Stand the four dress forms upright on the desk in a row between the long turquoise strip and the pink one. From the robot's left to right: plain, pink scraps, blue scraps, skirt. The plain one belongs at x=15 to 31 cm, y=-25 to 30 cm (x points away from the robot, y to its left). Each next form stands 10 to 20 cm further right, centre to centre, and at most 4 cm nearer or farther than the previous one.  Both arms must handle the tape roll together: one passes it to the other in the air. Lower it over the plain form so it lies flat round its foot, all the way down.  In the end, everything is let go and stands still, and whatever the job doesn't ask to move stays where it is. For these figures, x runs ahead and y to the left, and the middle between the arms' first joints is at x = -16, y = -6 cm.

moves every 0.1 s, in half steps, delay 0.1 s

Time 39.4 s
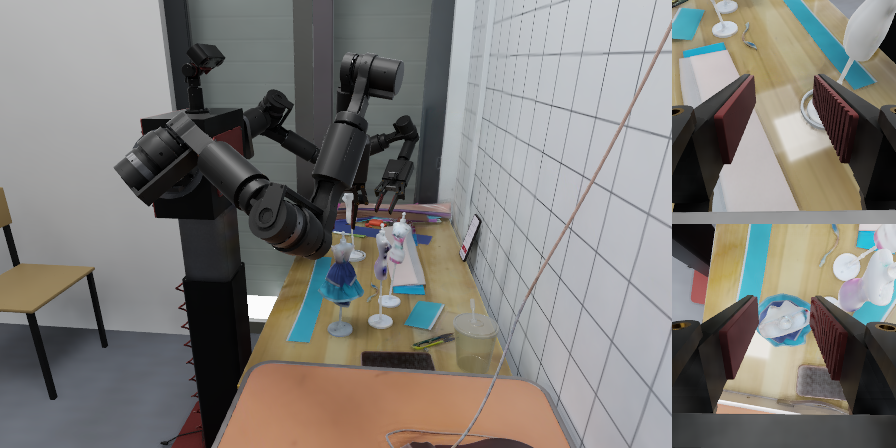C520 R504589491498594534600500507042e487569417 L541624614464557427410500545043e501598694

R502490500
hold
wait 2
R530498521508508499500e501512508
R599500562526524499500e503542528
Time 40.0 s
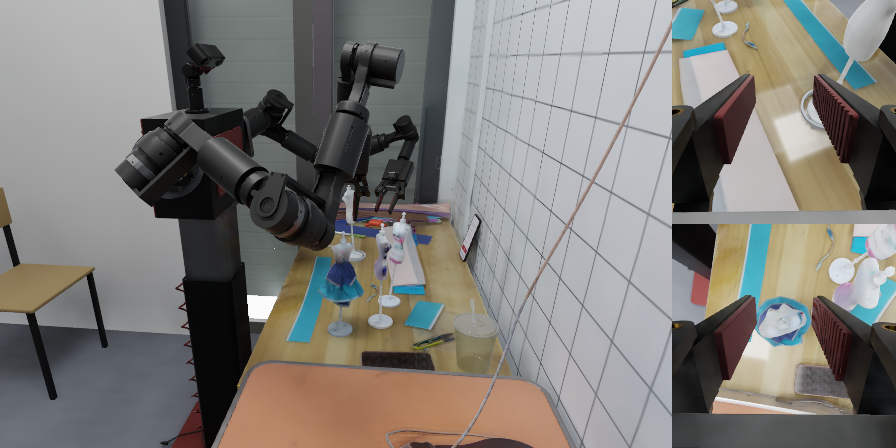C520 R506588492499594535600499504043e488568418 L541624614464557427410500545043e501598694

R649508579536538498500e500564542
R626514553528534501500e498556536
R556510520512516501500e498526516
R511502505
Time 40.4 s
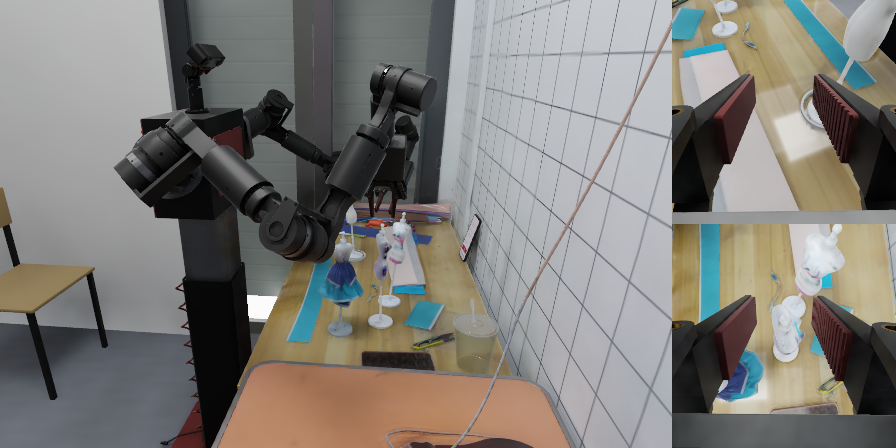C520 R530589503509585552599500483043e488576423 L541624614464557427410500545043e501598694

hold
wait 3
R498520502e495520507
R495558507e482556516
R493568507e478564518
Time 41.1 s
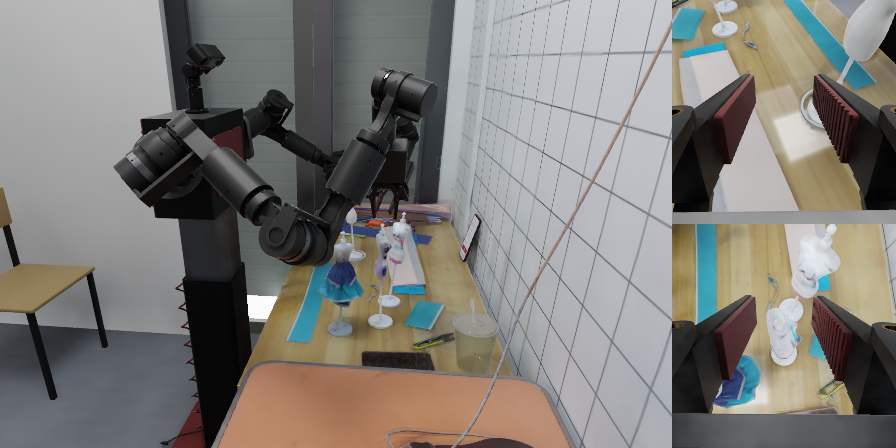C520 R529594504510585552599499483043e487579425 L541624614464557427410500545043e501598694

R494536503e487534511
R498508500
hold
hold
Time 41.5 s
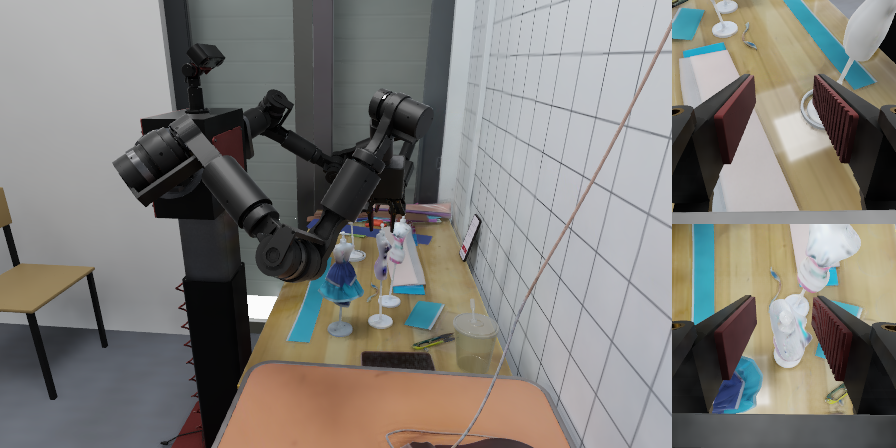C520 R528599505509585552599500483043e485586427 L541624614464557427410500545043e501598694

hold
R502500498500500500487
R504500496500500500487
R502500496500500500461
R502500498500500500472
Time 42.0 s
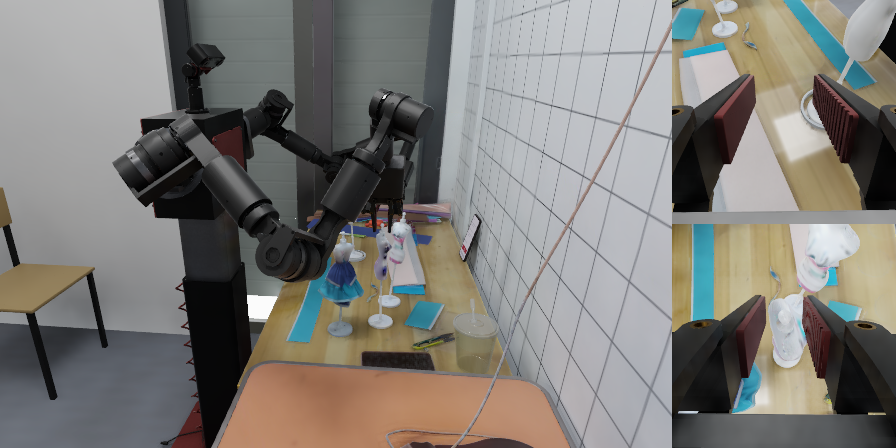C520 R529599504509585552599500484015e485586426 L541624614464557427410500545043e501598694

R502500500500500500485
R500500500500500500488
R500500500500500500488
R500500500500500500488
R500458500
R500416500
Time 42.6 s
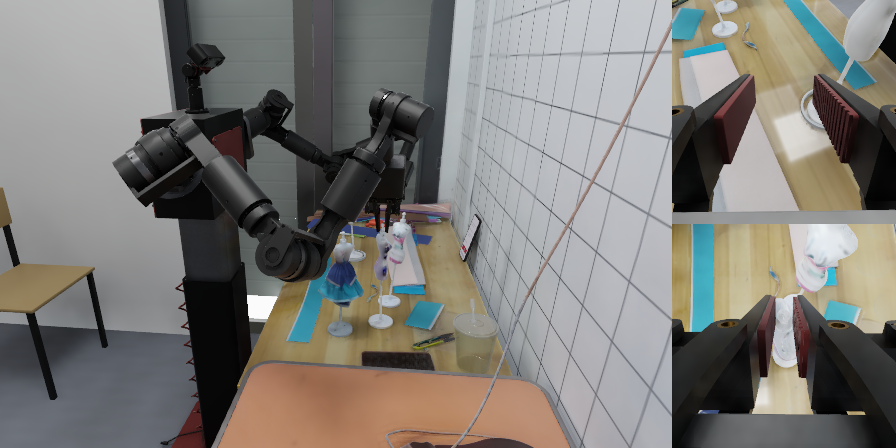C520 R528596504508585551599500483013e486584427 L541624614464557427410500545043e501598694

R502440500
R502480502
hold
hold
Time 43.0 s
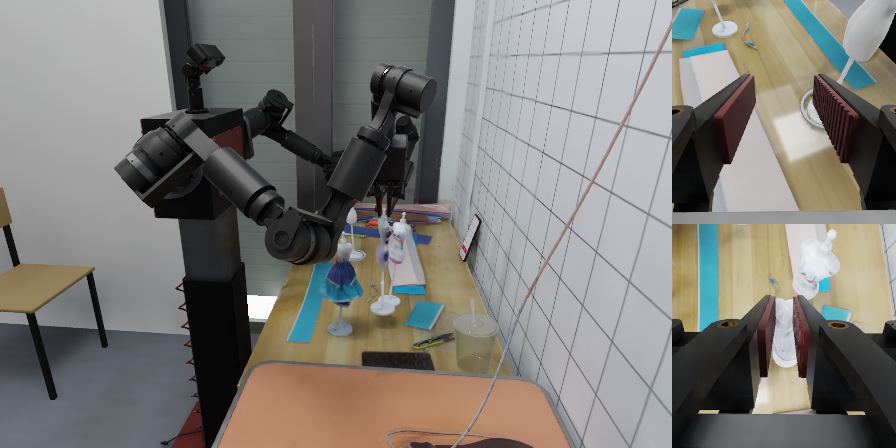C520 R529588504510585552599499483013e490579431 L541624614464557427410500545043e501598694

hold
R476508537500490502490e504506520
R416522618500468502490e513518563
R363528669500452500490e518522595
R374518638500458498490e513514583
R438506561500478498490e506506540
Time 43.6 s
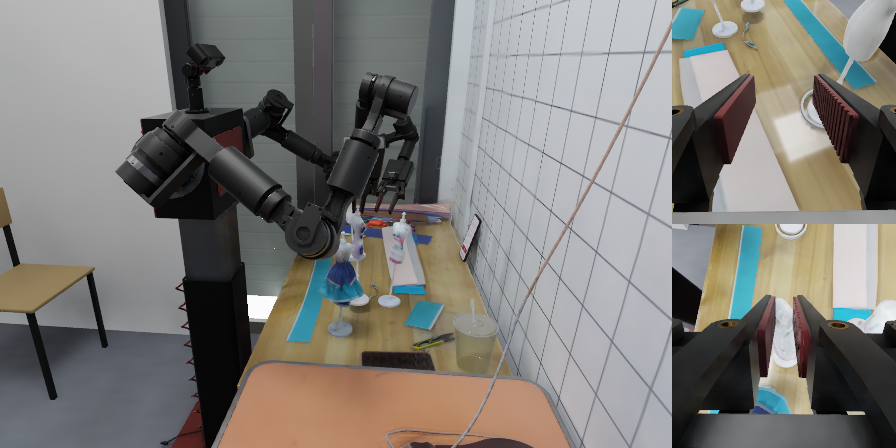C520 R507593530494585552600500510013e492581440 L541624614464557427410500545043e501598694

R487500513
hold
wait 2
R502510504
R505522508
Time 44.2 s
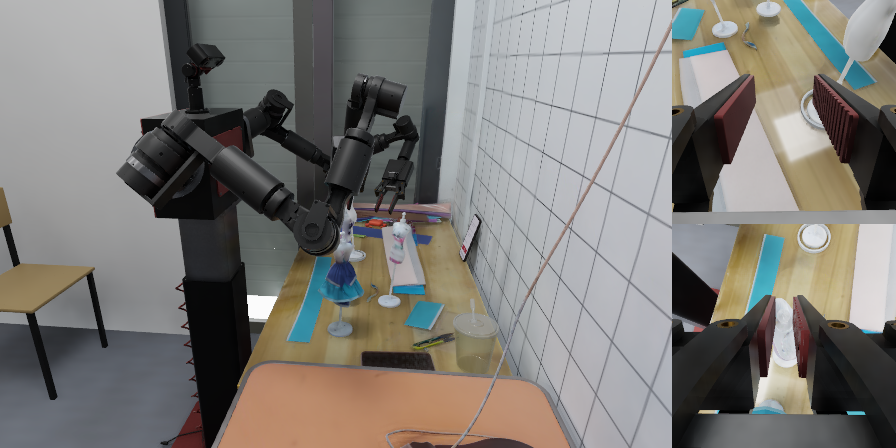C520 R506594532494585552599500512013e492582444 L541624614464557427410500545043e501598694

R505528510
R503518506502502502490
R500512502
R500512500
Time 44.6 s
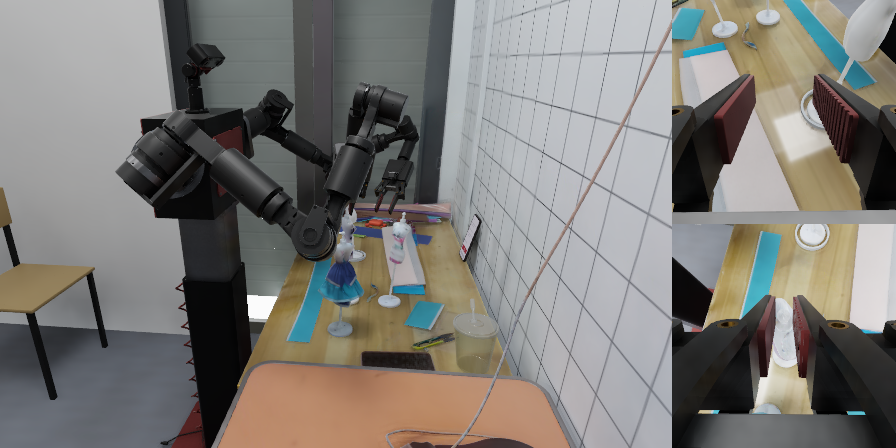C520 R507598533494585552599500511013e491584443 L541624614464557427410500545043e501598694

R500508500500500500528
R500502500500500500528
R500500500500500500524
R500500500500500500507
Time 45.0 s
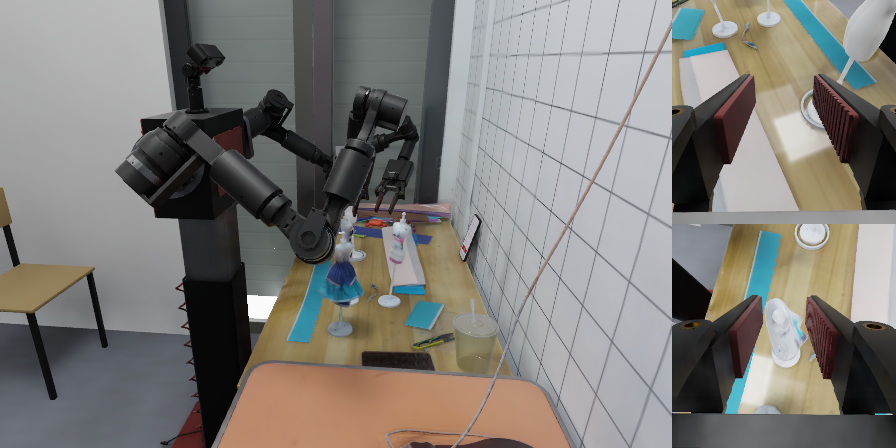C520 R507599532494585553599500511039e490585443 L541624614464557427410500545043e501598694

hold
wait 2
R500476500
R500452500
R500442500500498500506
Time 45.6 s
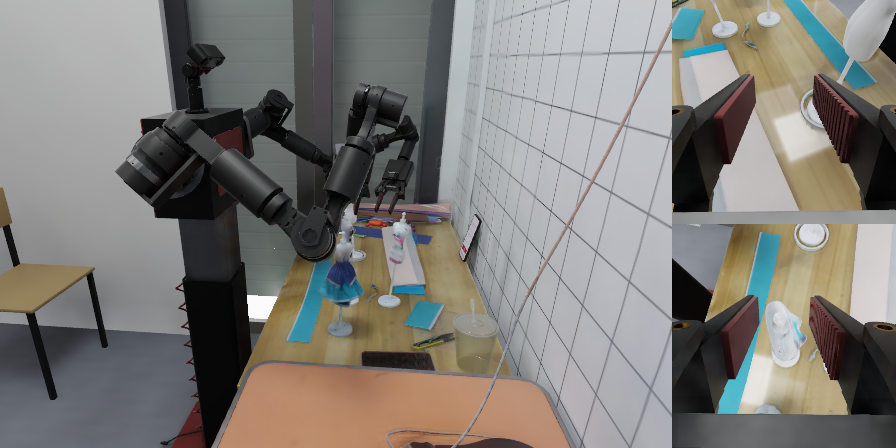C520 R507594533494585553599500511039e492582444 L541624614464557427410500545043e501598694

R500442500500500498506
R500466502500500498505
R500488502
hold
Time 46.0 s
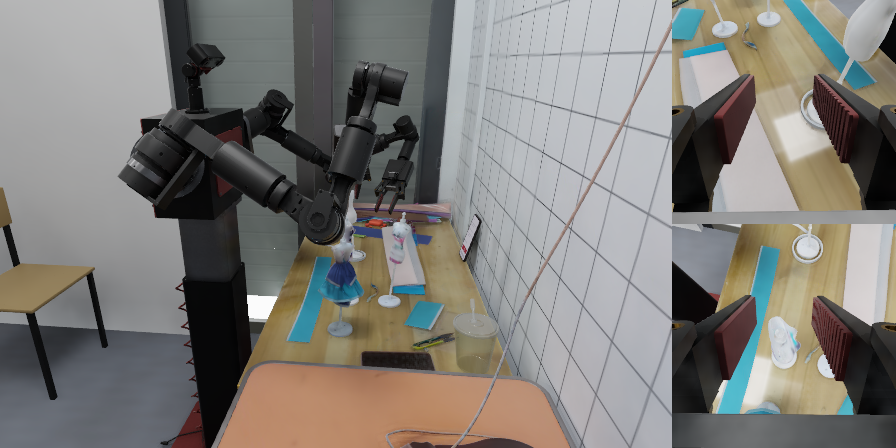C520 R507587533495585553599499511043e495576446 L541624614464557427410500545043e501598694

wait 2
R544502499500516502500e501490486
R650508488500550504500e501468456
R735516455500576500500e501450434
R702516436498564498500e498456442
